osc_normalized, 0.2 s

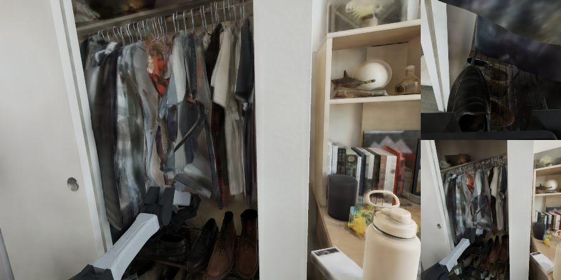R 493 306 -114, -20 86 -47, 89 36 28, 27. Camera -111 -440 492, 79 59 -18, 59 -80 -6

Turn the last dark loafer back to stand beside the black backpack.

[0.004, 0.003, 0.007, -0.003, -0.007, 0.000, 0.28]
